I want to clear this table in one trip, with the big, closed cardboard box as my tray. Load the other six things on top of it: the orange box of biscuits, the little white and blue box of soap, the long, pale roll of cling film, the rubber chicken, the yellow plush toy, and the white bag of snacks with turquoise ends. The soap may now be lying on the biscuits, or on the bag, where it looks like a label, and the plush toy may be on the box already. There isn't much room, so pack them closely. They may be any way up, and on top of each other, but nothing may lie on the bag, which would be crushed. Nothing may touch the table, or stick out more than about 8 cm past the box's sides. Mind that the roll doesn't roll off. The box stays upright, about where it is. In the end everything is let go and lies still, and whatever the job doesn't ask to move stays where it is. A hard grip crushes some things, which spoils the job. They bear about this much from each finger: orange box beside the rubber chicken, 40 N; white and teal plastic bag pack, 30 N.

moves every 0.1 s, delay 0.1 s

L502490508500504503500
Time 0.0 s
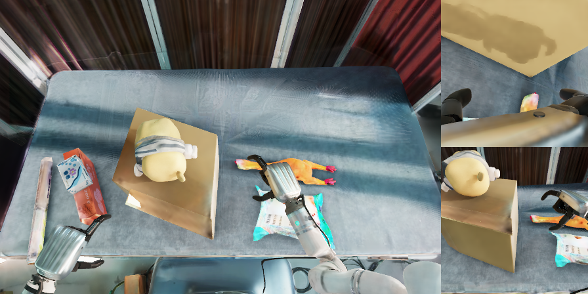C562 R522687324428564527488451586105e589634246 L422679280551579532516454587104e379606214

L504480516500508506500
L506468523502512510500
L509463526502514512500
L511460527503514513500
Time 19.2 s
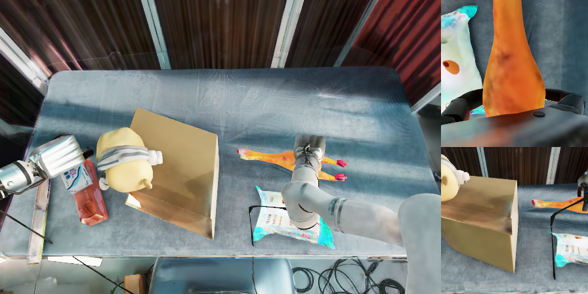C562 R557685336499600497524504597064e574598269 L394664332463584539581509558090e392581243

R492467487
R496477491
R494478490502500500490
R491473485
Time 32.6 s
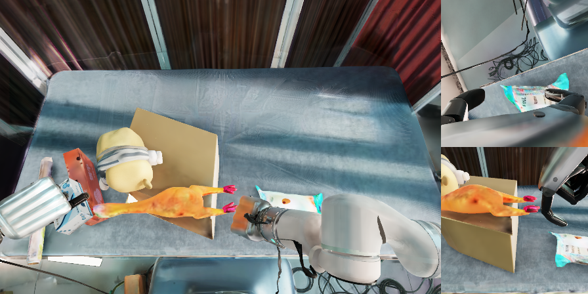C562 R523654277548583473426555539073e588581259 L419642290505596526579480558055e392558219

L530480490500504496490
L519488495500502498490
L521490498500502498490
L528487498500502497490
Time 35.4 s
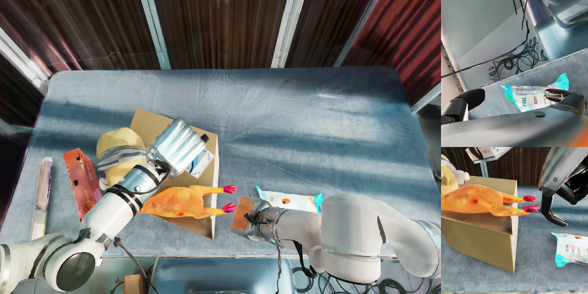C562 R523654277548583473426555539072e588581259 L482638321501596529557476579055e424556251

L509515512496484509490
L505515508495484509490
L502516505494484510490
L501518502493485510490
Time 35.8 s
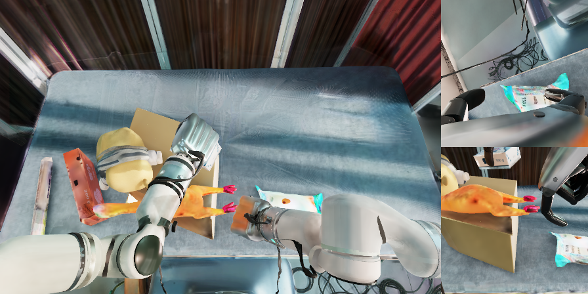C562 R523654277548583473426555539072e588581259 L484644325480596520539489591055e446556254

L500521500493485509490
L500523498494489506490
L500522497496493503490
L498518499497495503490
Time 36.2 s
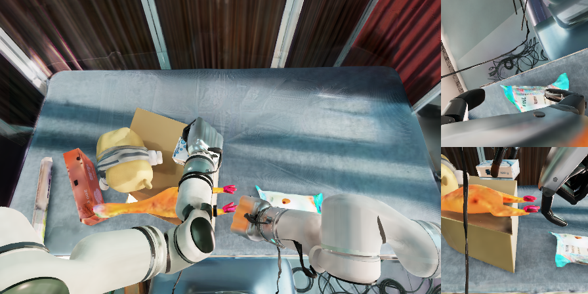C562 R523654277548583473426555539072e588581259 L484653325469595508525500597055e460560254

L499513500498497503490
L499510500499497502490
L499507500
L500506500
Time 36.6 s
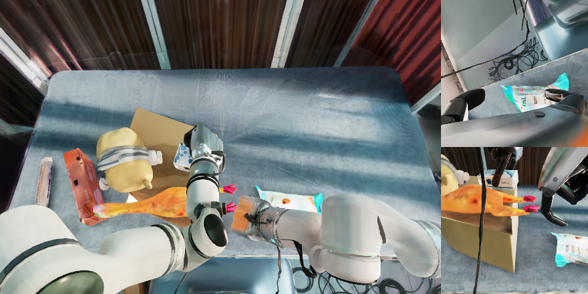C562 R523654277548583473426555539072e588581259 L483658324466594505521503598055e463564255

L500506501
L499506501
L499506502
L500505502
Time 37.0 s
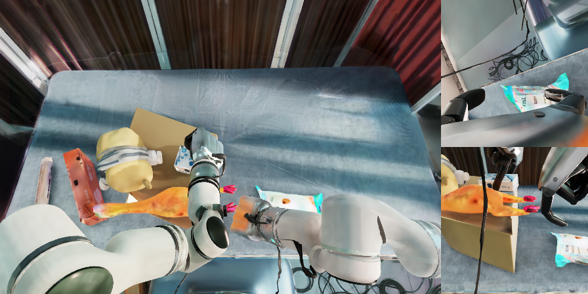C562 R523654277548583473426555539072e588581259 L483660324466594505521503598055e464565256

L500502501500500500526
L500500501500500500526
L500499501501500500518
L500499501500500500506
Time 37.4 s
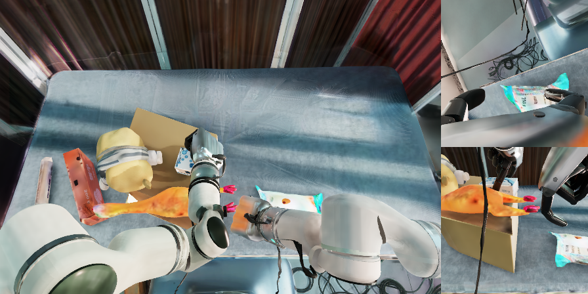C562 R523654277548583473426555539072e588581259 L483661325466594505520502598069e464566257

hold
hold
hold
hold
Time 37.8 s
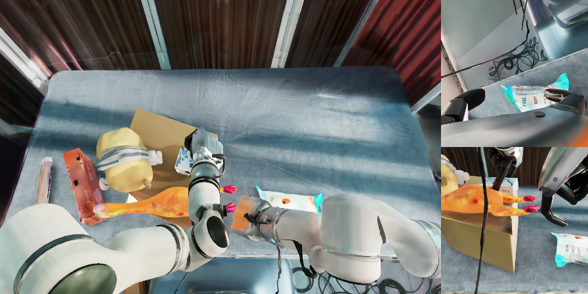C562 R523654277548583473426555539072e588581259 L483661325466594505521503598070e464564256

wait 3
L500487500
L500474500
L494461494503498499500
L486456486505495498500
L476459483507493499493
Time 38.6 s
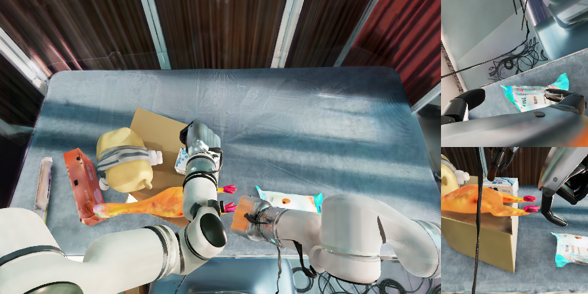C562 R523654277548583473426555539072e588581259 L480647322466594507518500598070e460557252

L471466482508491499493
L469477483506491499500
L470481486506491500500
L470484486506491500500
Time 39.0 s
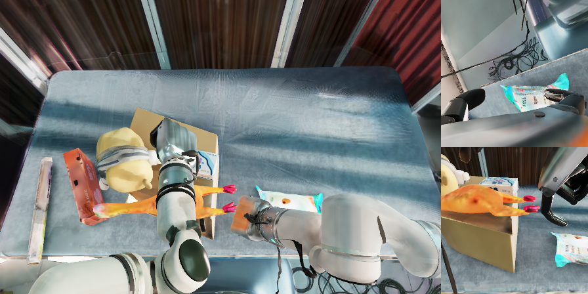C562 R523654277548583473426555539072e588581259 L468636316467594511504490599069e456549246

L481489491504494501500
L478493494503493501500
L470494493504490500500
L462493491504488501500
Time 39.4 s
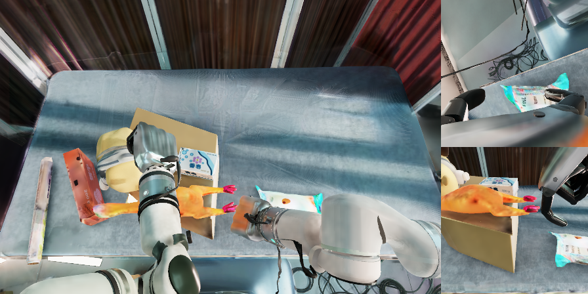C562 R523654277548583473426555539072e588581259 L458632312466593513493484598069e455548244

L476495494502492502500
L475498496502492502500
L469501497502489501500
L470502497501490501500
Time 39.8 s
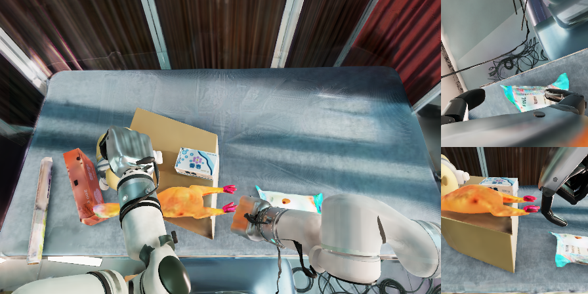C562 R523654277548583473426555539072e588581259 L446631310463592511479481596069e453548245

L472503499501490501500
L467505500501488501500
L472505499501490501500
L473507500501490500500
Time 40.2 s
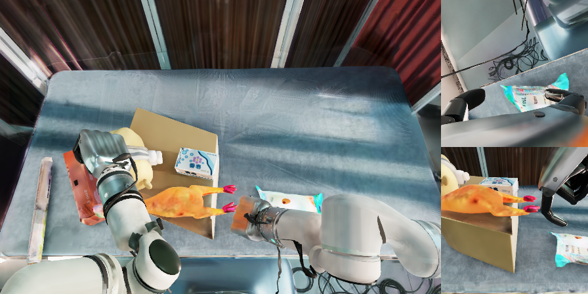C562 R523654277548583473426555539072e588581259 L435633310461592506466479592069e451550248

L469510502500488500500
L464512501500487500500
L477508501500492500500
L477509501500492500500
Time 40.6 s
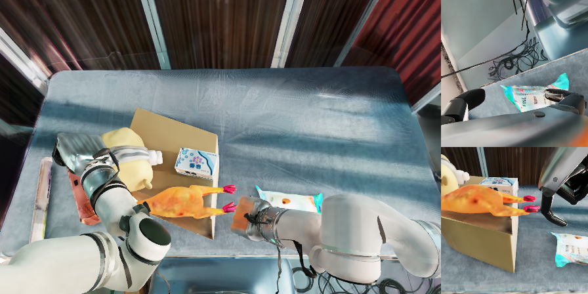C562 R523654277548583473426555539072e588581259 L423637311461592501452479585069e448554253

L472514503500489499500
L467517503499487498500
L479511501499492499500
L480513501500492498500
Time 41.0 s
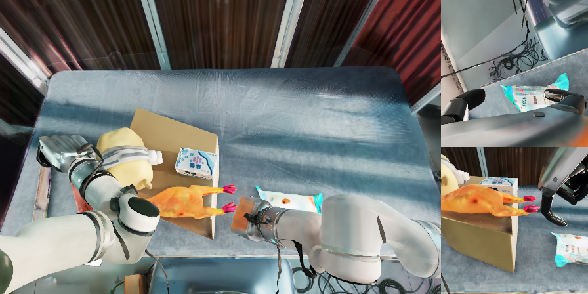C562 R523654277548583473426555539072e588581259 L413642312463593495440480578069e444559257

L475518503500490497500
L469521502500488497500
L480514501500493498500
L482516500500493497500
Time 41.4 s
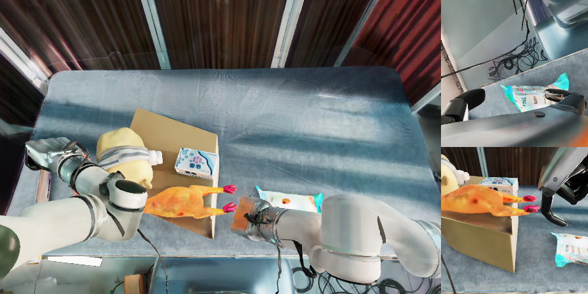C562 R523654277548583473426555539072e588581259 L403649314468594491429483569069e440564260

L478522502501491495500
L473526501501490494500
L482517500501494496500
L484518500502494496500
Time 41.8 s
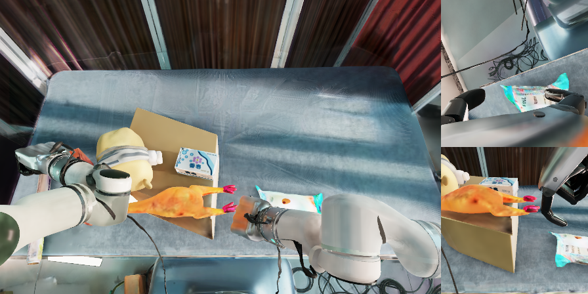C562 R523654277548583473426555539072e588581259 L394657314476597490421487560069e434570263

L480524502503492494500
L476528500502491493500
L486519499501494495500
L487520499502494495500
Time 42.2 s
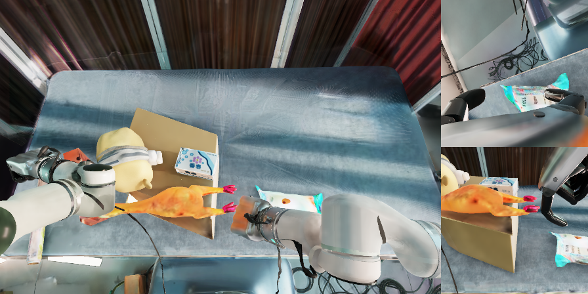C562 R523654277548583473426555539072e588581259 L386665315485598491414491550069e429576264

L483526500504492493500
L484522497503493494500
L485522497504494494500
L482526498506492493500
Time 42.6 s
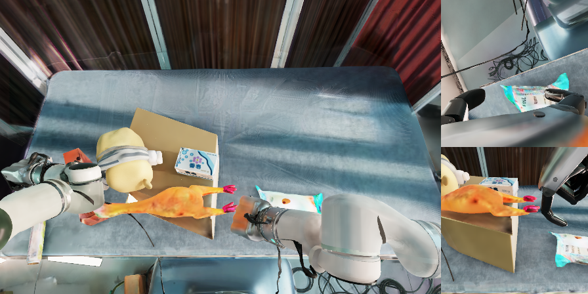C562 R523654277548583473426555539072e588581259 L379674315495600497409496541069e423581265

L484522496504493495500
L484521497504493495500
L481524496506492493500
L483520494504493495500
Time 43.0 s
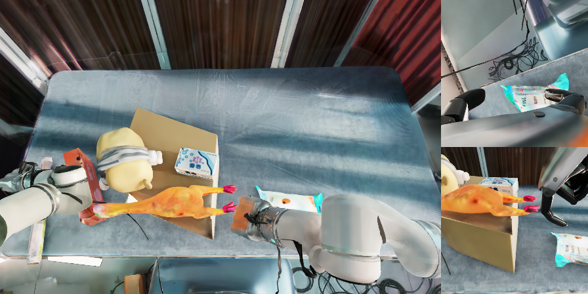C562 R523654277548583473426555539072e588581259 L371683313503600505404502529069e417587264

L483519494504493495500
L481522495506492494500
L480520492505492496500
L485517494504494497500
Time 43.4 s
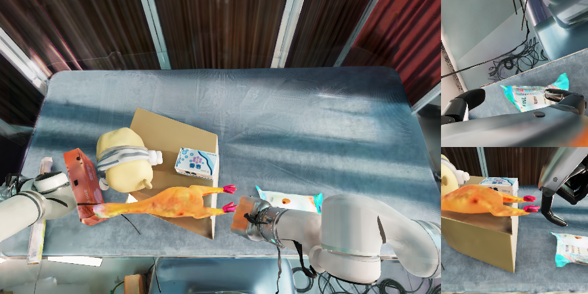C562 R523654277548583473426555539072e588581259 L362691311508599512402506518069e412593262

L488515495503495497500
L490511496502496498500
L493509497502497498500
L495509497502498498500
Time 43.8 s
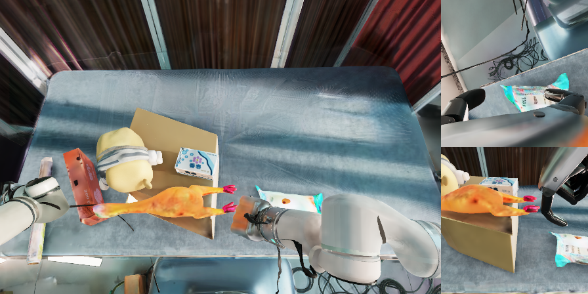C562 R523654277548583473426555539072e588581259 L357695309511598517401508513069e409597261

L496508497502498499500
L497507498501498499500
L497506499
L498506499501498499500
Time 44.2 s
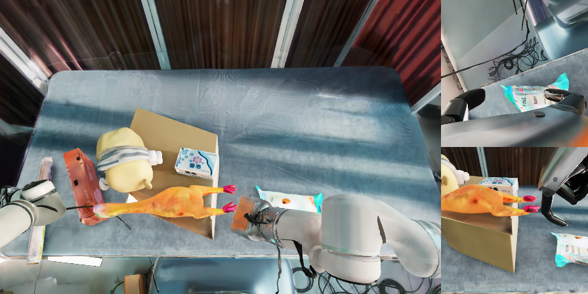C562 R523654277548583473426555539072e588581259 L355697309511598519401509510069e408600260

L498507498
L498506498501499499500
L499504499
hold
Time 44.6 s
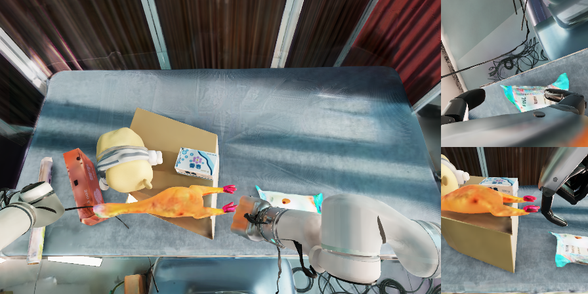C562 R523654277548583473426555539072e588581259 L354699308512597521401510509069e407601259

L502501500
hold
hold
hold
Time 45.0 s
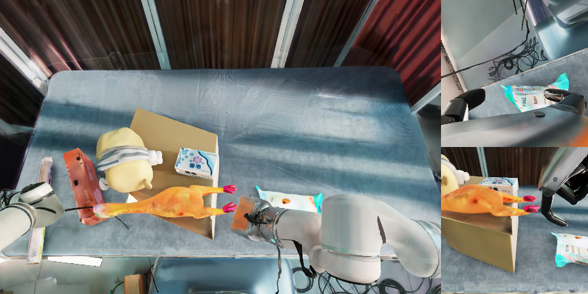C562 R523654277548583473426555539072e588581259 L354699308512597521401510509069e407603259

hold
L498509499501499500500
L495516499
L496519497501498499500
L497515498
L498512498
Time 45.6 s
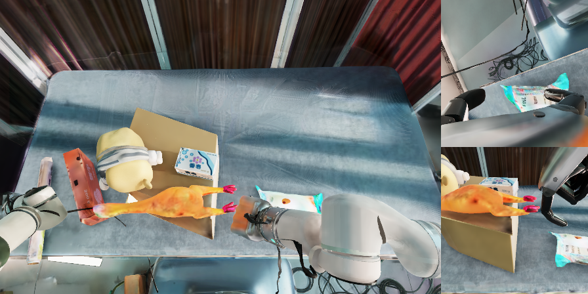C562 R523654277548583473426555539072e588581259 L352705307512597523401510507069e407608259

L499506499
L500505500
L499506500
L500509500
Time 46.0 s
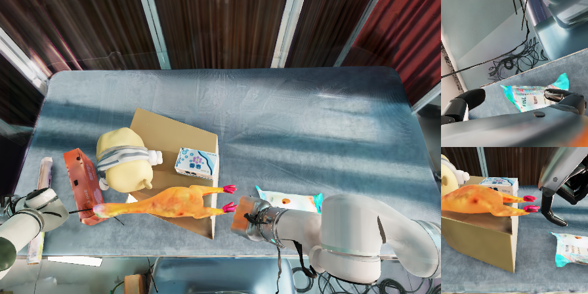C562 R523654277548583473426555539072e588581259 L352708307512597523401510506069e408611258

L500509500
L501508500
L501505499
L500502499500499500460
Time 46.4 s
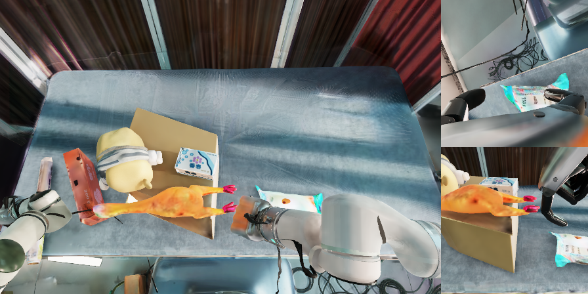C562 R523654277548583473426555539072e588581259 L352711307512597523401510507069e409614258

L500501500500499500460
L500501499500499500463
L500501499500500500467
L500501499500500500467
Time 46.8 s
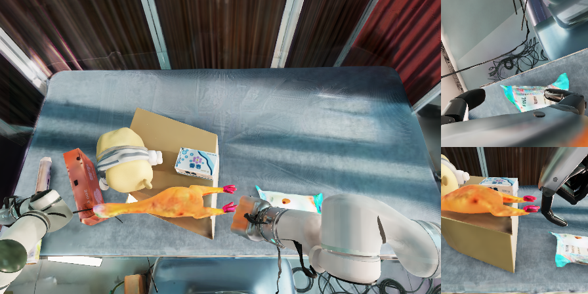C562 R523654277548583473426555539072e588581259 L352711307511597523401510506037e409615258

L500500499500500500467
hold
hold
hold
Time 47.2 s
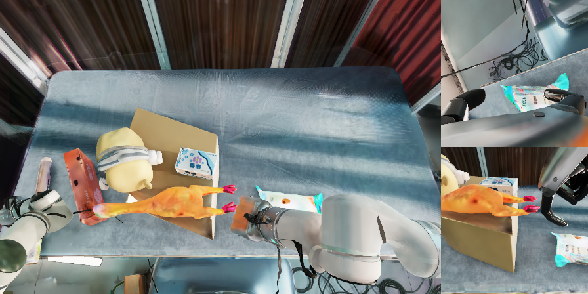C562 R523654277548583473426555539072e588581259 L352711307511597523401510506037e409613258

hold
L501491502
L503482504
L504468510
L505461512
L503474509
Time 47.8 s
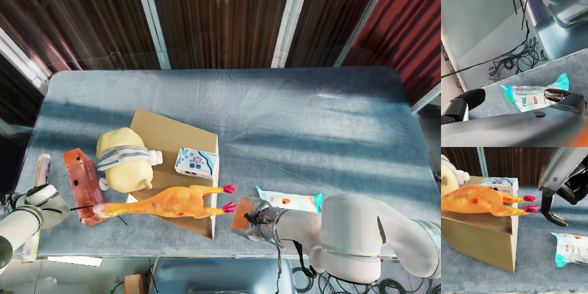C562 R523654277548583473426555539072e588581259 L354701309512597522401511506037e408607259

L501491504
hold
L500499502
L500499502
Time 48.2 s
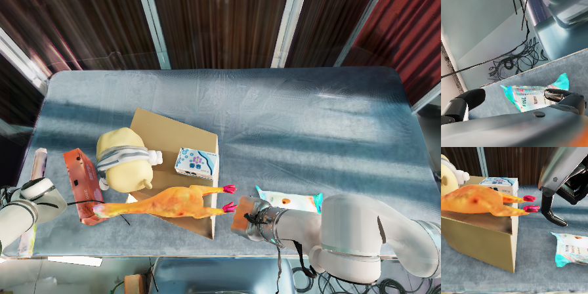C562 R523654277548583473426555539072e588581259 L354699310512597522401510506037e407603259

L500498502
hold
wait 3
L505484505500504500490
L510468510499507501490
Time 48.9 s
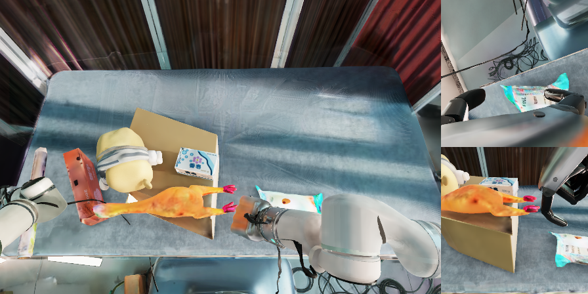C562 R523654277548583473426555539072e588581259 L356697310513597522401511508037e407599259

L516458521499513503490
L523459526499518503490
L527462528499520503490
L527464527499519503490
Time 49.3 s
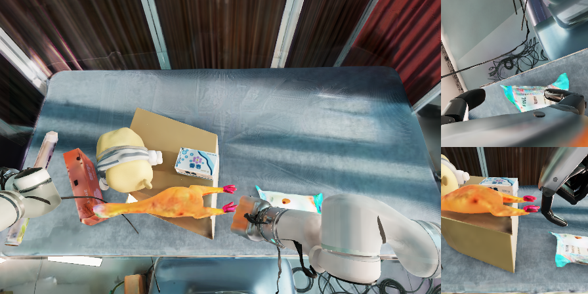C562 R523654277548583473426555539072e588581259 L364680320512598517405507530037e407586258

L529467526499519503490
L530468525500520503490
L531469524500520502490
L531470524500520502490
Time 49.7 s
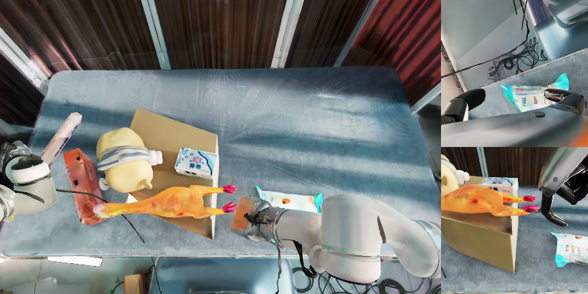C562 R523654277548583473426555539072e588581259 L376667330512598512417504556037e409576256

L529474522501518502490
L528479519501516502490
L527482518500515502490
L528483518500515502490
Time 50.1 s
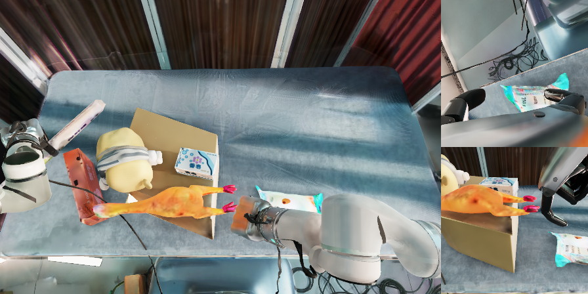C562 R523654277548583473426555539072e588581259 L387657338511599510433500574037e410570254

L522488513501511501490
L522490513501511501490
L526489515500513502490
L524490514501511501490
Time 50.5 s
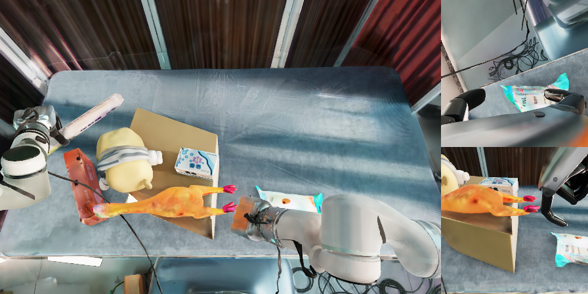C562 R523654277548583473426555539072e588581259 L397652344510599508447498585037e411567254

L524491514501510501490
L526492515501512502490
L525494514501511500490
L525496513500511501490
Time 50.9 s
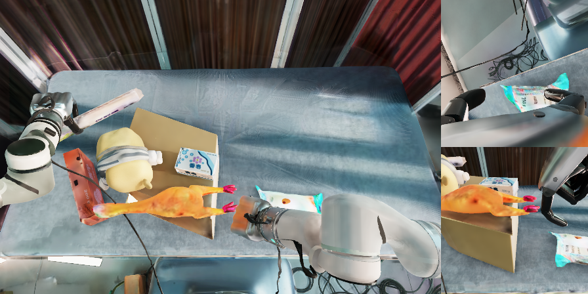C562 R523654277548583473426555539072e588581259 L407648350509599508461496592037e413567254

L528494515501512501490
L526496512501510501490
L526497511501511501490
L530497513501513501490
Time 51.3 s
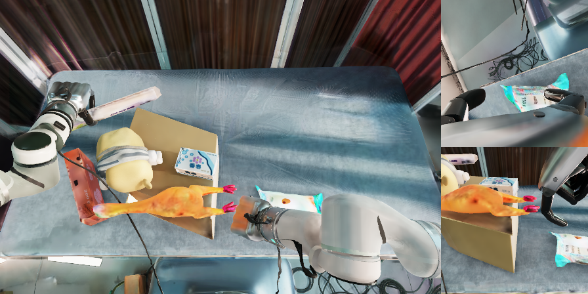C562 R523654277548583473426555539072e588581259 L416646355508599508475494597037e414567255

L527498511500511500490
L527499509500511500490
L531499509500512500490
L527500507500510500490
